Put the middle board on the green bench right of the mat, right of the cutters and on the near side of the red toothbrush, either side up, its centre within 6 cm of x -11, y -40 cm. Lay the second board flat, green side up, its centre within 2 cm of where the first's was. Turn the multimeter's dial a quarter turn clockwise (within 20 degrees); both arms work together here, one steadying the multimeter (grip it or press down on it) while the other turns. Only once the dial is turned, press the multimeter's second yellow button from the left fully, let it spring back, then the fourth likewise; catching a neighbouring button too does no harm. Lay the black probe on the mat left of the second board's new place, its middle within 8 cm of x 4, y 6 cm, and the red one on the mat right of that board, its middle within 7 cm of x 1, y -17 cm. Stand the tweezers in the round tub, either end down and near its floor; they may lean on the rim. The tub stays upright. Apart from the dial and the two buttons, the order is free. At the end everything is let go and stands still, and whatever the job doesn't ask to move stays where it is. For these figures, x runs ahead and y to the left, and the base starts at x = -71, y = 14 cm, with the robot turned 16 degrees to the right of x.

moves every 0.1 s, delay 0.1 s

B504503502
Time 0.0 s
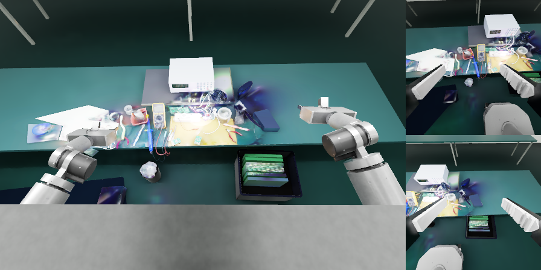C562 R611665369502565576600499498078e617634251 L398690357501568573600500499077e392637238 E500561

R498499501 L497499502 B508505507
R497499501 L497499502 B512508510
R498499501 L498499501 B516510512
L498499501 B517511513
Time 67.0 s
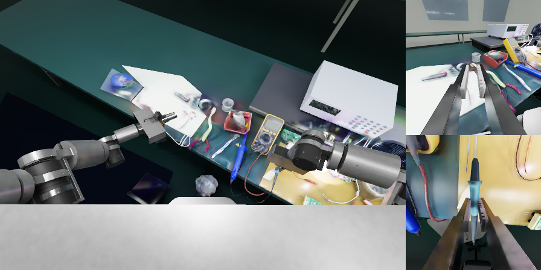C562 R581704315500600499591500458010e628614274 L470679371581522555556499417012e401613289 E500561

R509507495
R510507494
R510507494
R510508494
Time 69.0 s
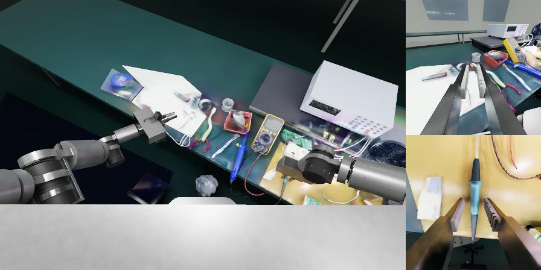C562 R593716308500600500591500459027e635615266 L470679371581522555556499417012e401613289 E500561

hold
R496484502
R492468504
R480465511
R469466517
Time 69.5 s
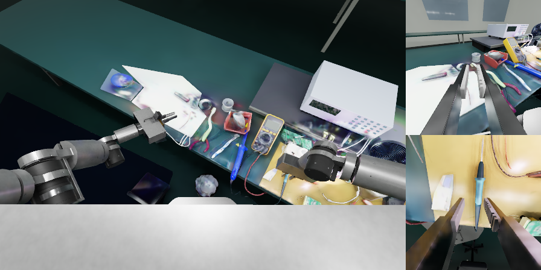C562 R590708309500600499591500459027e635614268 L470679371581522555556499417012e401613289 E500561

R464467519
R465468518
R464467518
R464467518
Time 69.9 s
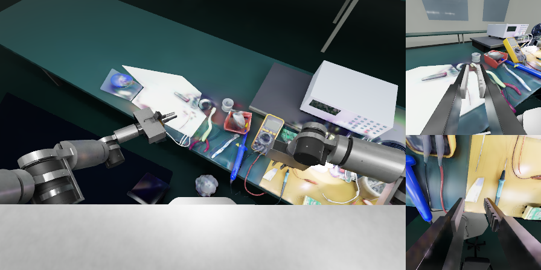C562 R575694316500600499591500459027e626612278 L470679371581522555556499417012e401613289 E500561

R480481511
R494495503
hold
hold
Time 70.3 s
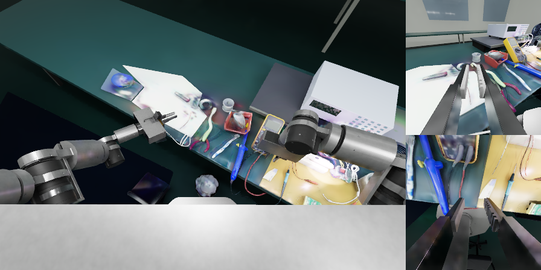C562 R568687320499600500591501459027e620610283 L470679371581522555556499417012e401613289 E500561

hold
R500500503501499500500e500500500
R497501511504498500500e499500500
R493503522508497501500e497500501
R490503533512495502500e496501501
R487501542515493502500e494501501
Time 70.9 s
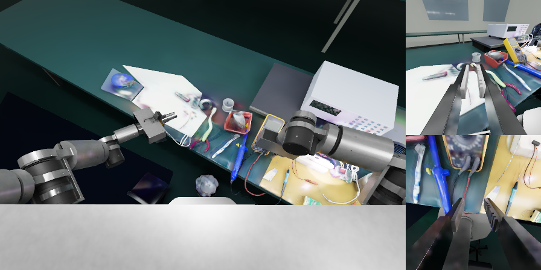C562 R566688327498600508593504463027e619610283 L470679371581522555556499417012e401613289 E500561

R484499549518491502500e492501501
R480495553521488502500e492501501
R475489557523485501500e491501502
R470483556525482500500e489501502
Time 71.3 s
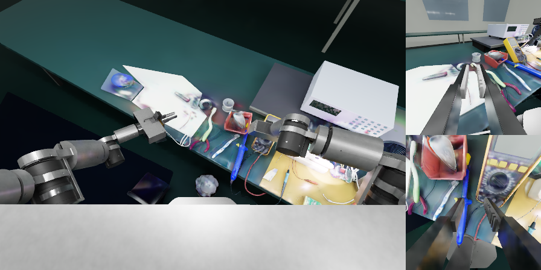C562 R559686349492593535597515481027e616610284 L470679371581522555556499417012e401613289 E500561

R464478552526478499500e489501502
R459475545525475497500e488501502
R453473536526472495500e487501502
R448473524525470494500e487501501
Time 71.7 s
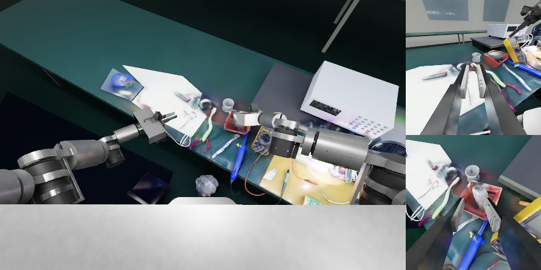C562 R543677370477574563597512521027e611610285 L470679371581522555556499417012e401613289 E500561

R444477512524468492500e487500501
R443482499522467491500e487500502
R444488487520466489500e487500501
R448496477518467488500e488500501
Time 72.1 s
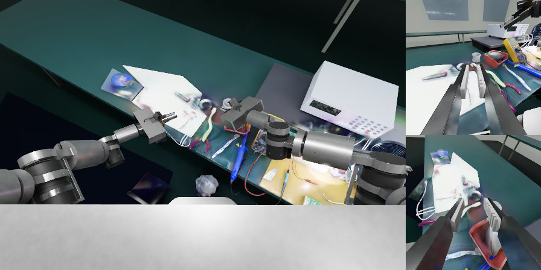C562 R520668374452555569575486564027e605610286 L470679371581522555556499417012e401613289 E500561

R453504470516468488500e488500501
R463511466513470488500e490500500
R470516463511471487500e491500500
R478518465509475489500e491500500
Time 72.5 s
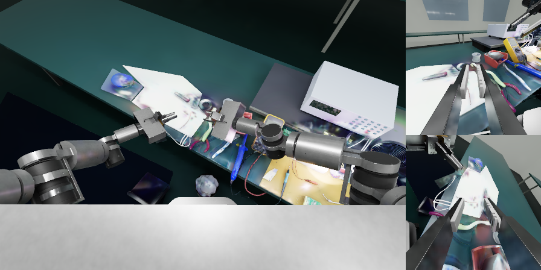C562 R501671361433552553534458584027e601610286 L470679371581522555556499417012e401613289 E500561

R485518469507479490500e492501499
R490517473505483492500e494500500
R495514480504487493500e495500500
R497507489501494497500e497500500
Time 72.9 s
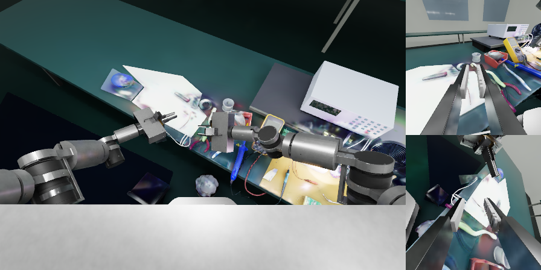C562 R495678349427557537501447585027e598610286 L470679371581522555556499417012e401613289 E500561

R499502496501497499500e499500500
hold
hold
hold
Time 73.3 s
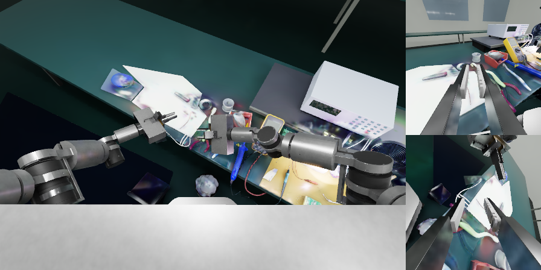C562 R494679347426558534497446584027e597610286 L470679371581522555556499417012e401613289 E500561

hold
L501501499e500501500
L505505496497500500500e500502498
L509510493494500500500e501503497
L513514489491500500500e502504495
L517517486489500499500e502506493
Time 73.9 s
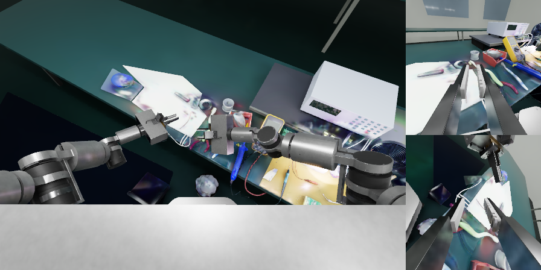C562 R494679347426558534497446584027e597610286 L472682369581525554557494418012e401614288 E500561

L521520482487499499500e504507492
L523521480486499500500e500510488
L524523476484499501500e500511486
L523523475483497501500e501511485
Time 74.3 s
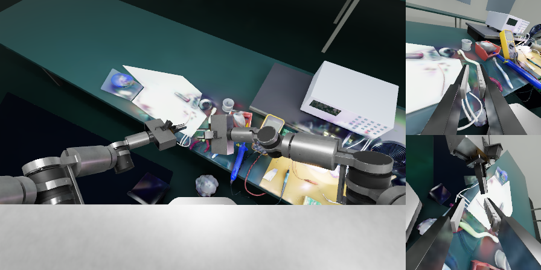C562 R494679347426558534497446584027e597610286 L481691361580535548558477422011e402617285 E500561

L523521474483496501500e502511485
L523519473483495501500e503511485
L521517473483493501500e504511484
L518515474483492501500e503511482
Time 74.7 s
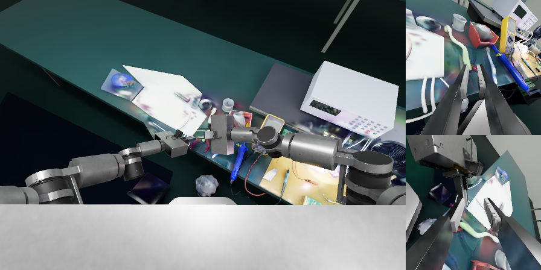C562 R494679347426558534497446584027e597610286 L491699350576548543563458435011e403622278 E500561

L515512476484490502500e503510482
L511508479486489503500e503510481
L507504480486487502500e502509481
L503501482486485501500e503509481
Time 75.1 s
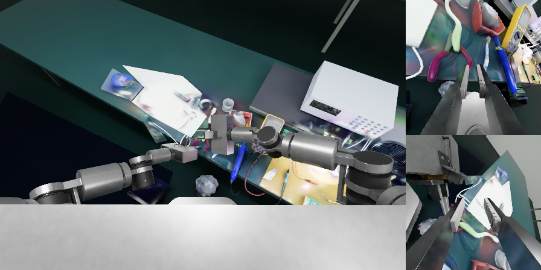C562 R494679347426558534497446584027e597610286 L496703340568560542573447458011e405626270 E500561

L499499486487484501500e503508482
L495496488488483501500e504507481
L491494490490482501500e503507481
L488493492491481501500e503506482
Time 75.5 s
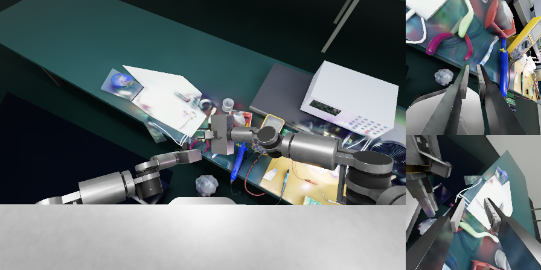C562 R494679347426558534497446584027e597610286 L495702334556570545581443489011e406629262 E500561

L485491493491481500500e503505483
L483490493492482500500e503505484
L482491494493482500500e503504485
L482491495494483499500e503503487
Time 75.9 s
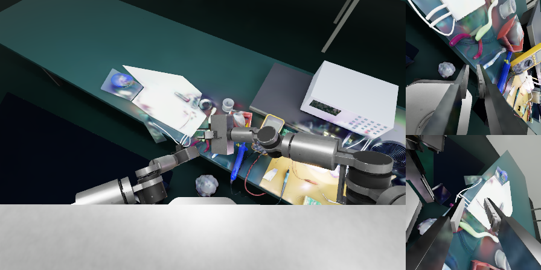C562 R494679347426558534497446584027e597610286 L489698332542576550580443519011e407631255 E500561

L482492495495485499500e501503488
L483493495496487500500e502502490
L487495496497490500500e502501492
L491496497498492500500e501501495
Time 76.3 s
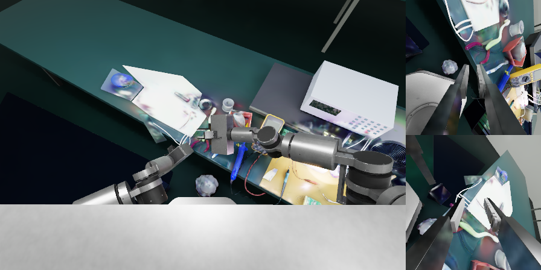C562 R494679347426558534497446584027e597610286 L481694330532579552573444540011e408632250 E500561

L494498499499495500500e500501497
L498499500e500500499
hold
hold
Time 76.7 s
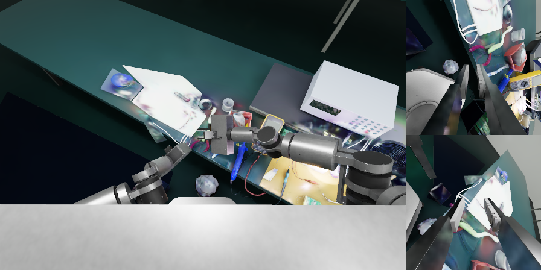C562 R494679347426558534497446584027e597610286 L479693330528580553570445545011e408633249 E500561

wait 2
B501495500
B501490500
B501485499
B501482499
B500480500
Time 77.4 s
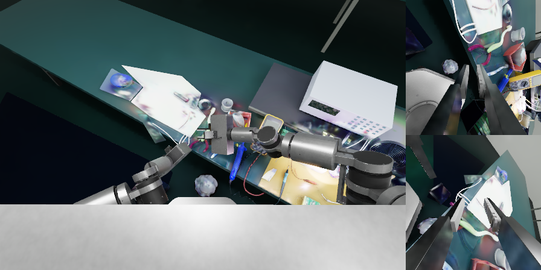C562 R493677347427558535497446584027e596608286 L478691330528580553570445545011e406631250 E500561

B500480499
B500480499
B500479499
B500479499
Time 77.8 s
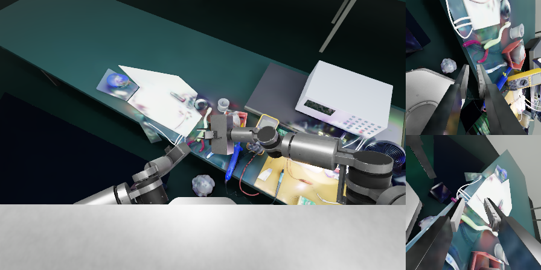C562 R495679348427558535497446584027e598610287 L480693331528580553570445545011e409632250 E500561

B500479499
B500479499
B500480499
B500480499
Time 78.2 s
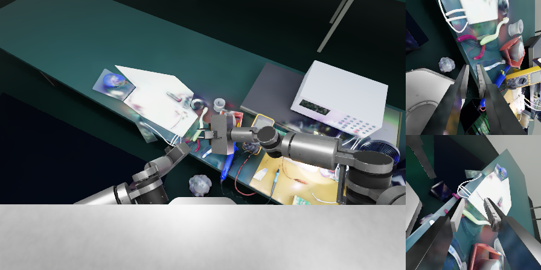C562 R494675346426558534496446584027e598606286 L479689328528580553570445546011e409629248 E500561

B500480499
B501480499
B501480499
B501480499
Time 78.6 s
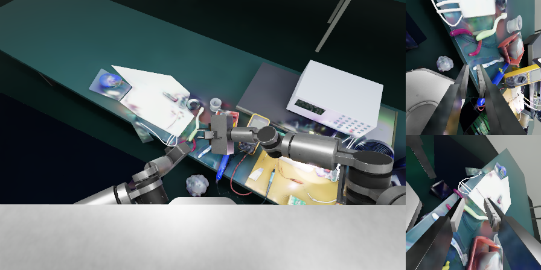C562 R496680346426558534496446584027e599611286 L481694329528580553570445546011e410633248 E500561

B500479499
B500479499
B500479500
B500479499
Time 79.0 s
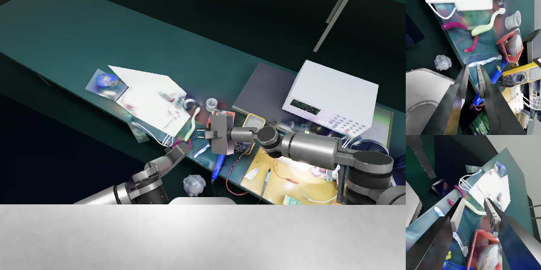C562 R495678346426558534497446584027e598609285 L480692329528580553570445545011e409632248 E500561

B500480499
B500480499
B500480499
B500480499
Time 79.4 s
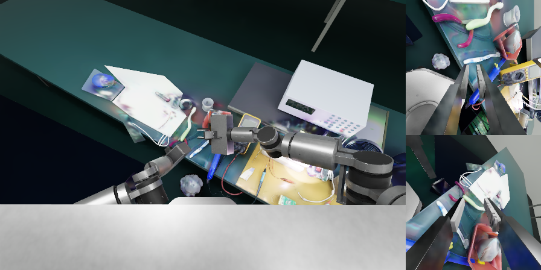C562 R496678347426558534496446584027e599609287 L481692330528580553570445546011e410632249 E500561

B500480499
B500480499
B500480499
B501479499
